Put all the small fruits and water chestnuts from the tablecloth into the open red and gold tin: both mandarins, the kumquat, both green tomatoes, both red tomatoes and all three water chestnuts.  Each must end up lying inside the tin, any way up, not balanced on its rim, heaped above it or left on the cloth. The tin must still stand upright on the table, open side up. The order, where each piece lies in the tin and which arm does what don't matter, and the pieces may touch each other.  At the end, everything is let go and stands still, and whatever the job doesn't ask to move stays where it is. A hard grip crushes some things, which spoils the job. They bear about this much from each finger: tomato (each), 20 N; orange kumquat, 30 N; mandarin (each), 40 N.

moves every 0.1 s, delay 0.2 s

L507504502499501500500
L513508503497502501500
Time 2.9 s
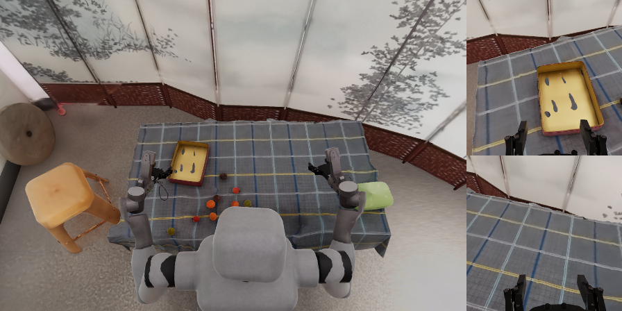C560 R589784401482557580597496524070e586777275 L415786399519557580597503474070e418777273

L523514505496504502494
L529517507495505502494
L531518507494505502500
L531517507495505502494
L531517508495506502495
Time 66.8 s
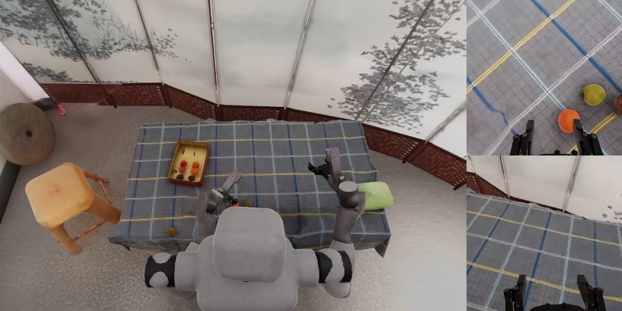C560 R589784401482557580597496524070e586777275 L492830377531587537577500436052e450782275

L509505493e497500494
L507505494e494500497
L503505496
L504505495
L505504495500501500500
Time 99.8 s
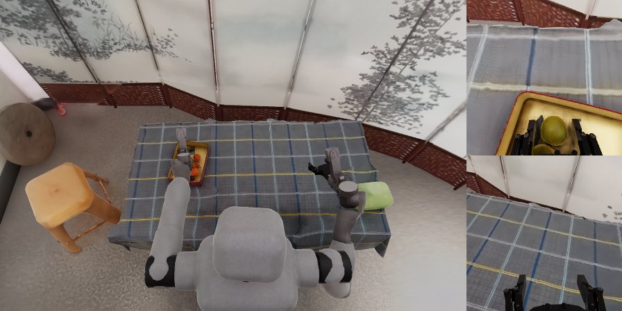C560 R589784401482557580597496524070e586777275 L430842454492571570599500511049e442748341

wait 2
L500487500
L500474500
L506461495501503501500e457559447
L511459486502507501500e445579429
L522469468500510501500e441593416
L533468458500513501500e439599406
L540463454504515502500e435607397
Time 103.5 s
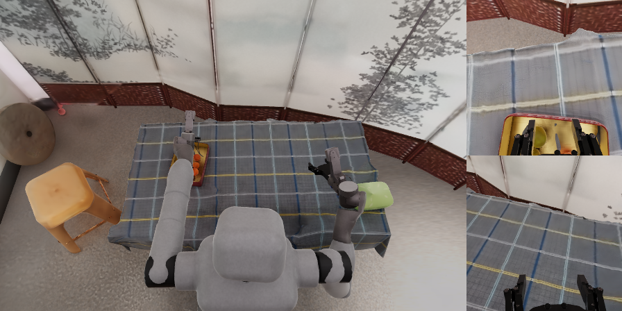C560 R589784401482557580597496524070e586777275 L440823459498582558600507493049e444733349

L512487501503499495500e471554474
L509491500503499495500e475555474
L508493499504498495500e479554475
L506496498503498495500e482552475
L506497498503498494500e485549477
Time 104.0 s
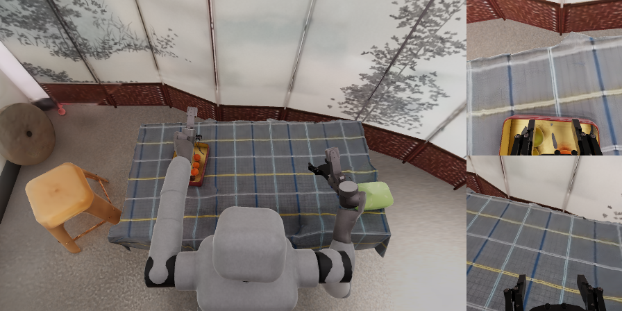C560 R589784401482557580597496524070e586777275 L442819461500582557599507490049e440733348

L505497497503498494500e487545478
L505498497503497494500e488540480
L505499497503497495500e488536482
L507500496503498495500e487532483
L509500496503498495500e486528485
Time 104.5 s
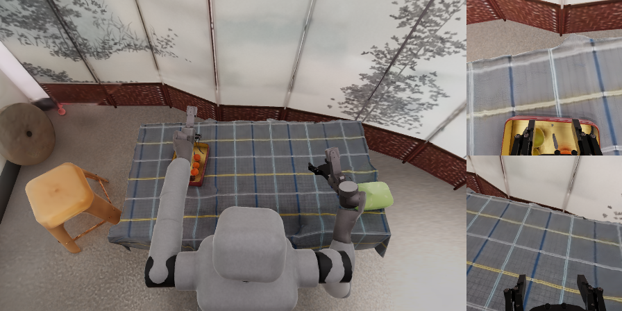C560 R589784401482557580597496524070e586777275 L442819461500582557600505492049e439737347

L504499496503500499500e484526485
L502499496e484526485
L500499496503500500500e484526485
L500499496e484526485
L499499496e483526485
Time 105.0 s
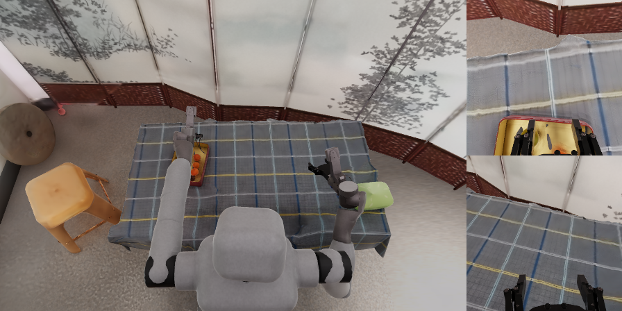C560 R589784401482557580597496524070e586777275 L444819461502582557600502493049e440738346

L499499496e483526485
L499499496e483526485
L498499496e483526485
L498499496e483526485
L498499496e483526485
L500500500500500500500e497496502
Le496491503
L493498501500501504500e496487505
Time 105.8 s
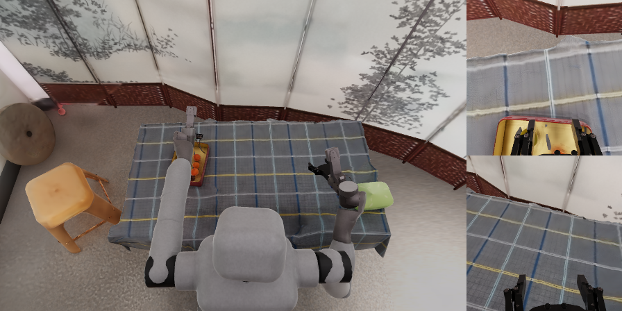C560 R589784401482557580597496524070e586777275 L446819460505582557600499493049e440738346

L490498501500501505500e498486505
L491498501501501504500e500485506
L493498502501501503500e500486505
L493498502e501487505
L495499501e501489504
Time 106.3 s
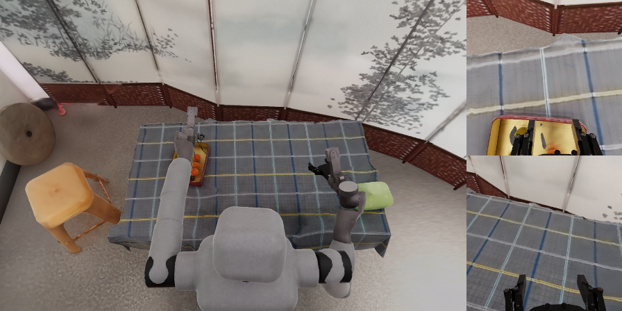C560 R589784401482557580597496524070e586777275 L445819461504582557600501492049e439735347

L496499501
L496500500
Le501493503
Le502493503
Le503493503
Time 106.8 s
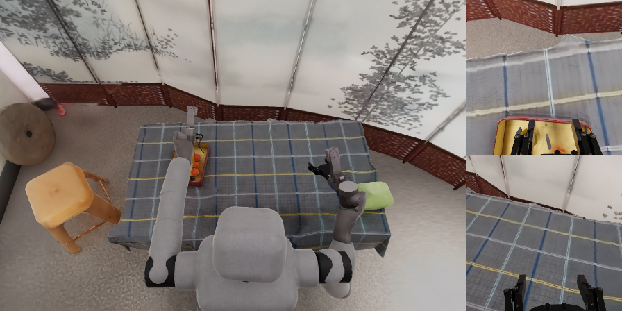C560 R589784401482557580597496524070e586777275 L444819461502582557600503492049e439734348

Le503493503
Le503493503
Le503494502
Le503494502
Le503494502
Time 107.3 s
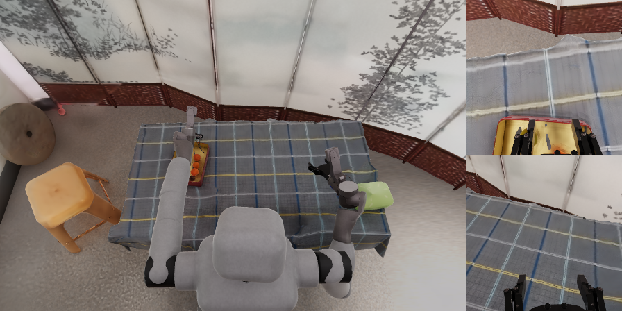C560 R589784401482557580597496524070e586777275 L444819461503582557600502492049e439734348

Le503494502
L498503498499499500500e502501500
L492511492497499501500e506504499
L487520485495499502500e511509498
L482524480493499502500e518514496
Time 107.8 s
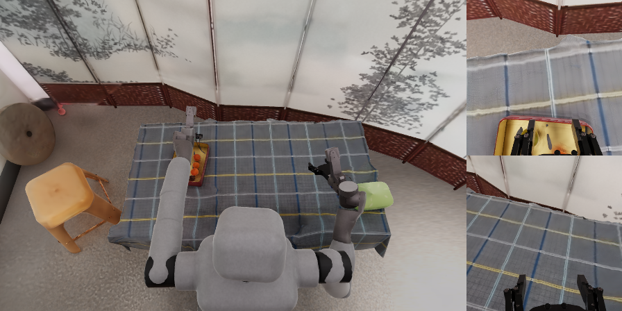C560 R589784401482557580597496524070e586777275 L442821459501583555600503493049e439735348

L480519481493499502500e527517494
L484508485495498501500e537521492
L499496491499499497500e550525489
L513482498502500494500e564529486
L523467504505501493500e576532483
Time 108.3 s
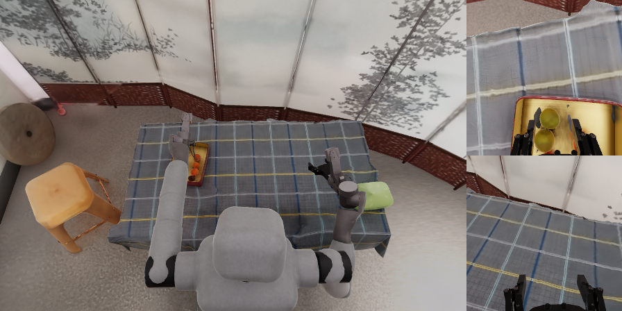C560 R589784401482557580597496524070e586777275 L434827453496588547599510491049e438736347

L534457507509503491500e584535479
L545453508512504490500e589540475
L539462502514504494500e590548469
L524476495514503497500e587557465
L511489490513501499500e583562463
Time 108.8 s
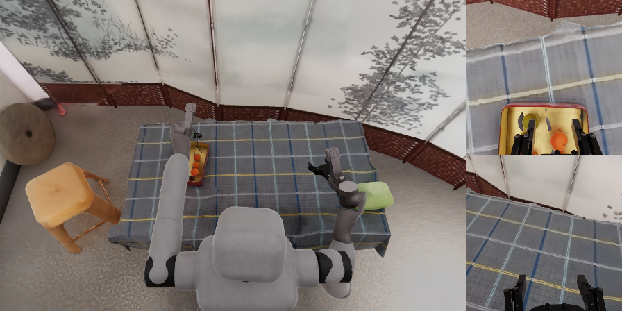C560 R589784401482557580597496524070e586777275 L447811458507588547599499486049e440734348

L506494488512501500500e582564462
L506494488513501500500e582564462
L506494488513501500500e582564462
L505493488513501500500e582564462
L504493489513501500500e581564462
L504493489513501500500e581564462
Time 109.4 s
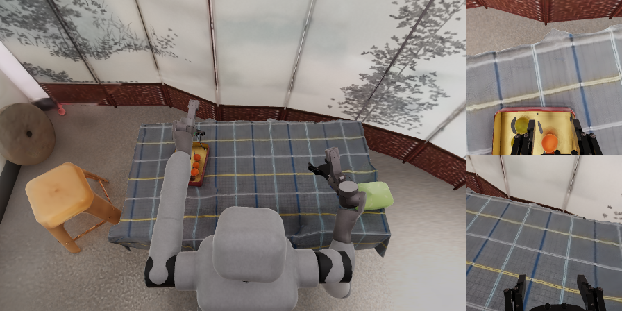C560 R589784401482557580597496524070e586777275 L448810458508588547599499485049e441732349

L504493489513501500500e581564462
L504493489513501500500e581564462
L504492489513501500500e581564462
L504492489513501500500e581564462
L504492489513501500500e581564462
L504492489513501500500e581564462
L504492489513501500500e581564462
L500500500500500500500e497496501
Le494492502
L492499501500501503500e494488503
L488499501500501505500e495486504
L490498501501500504500e496485504
L495497502501500503500e498483504
L495498502e502480505
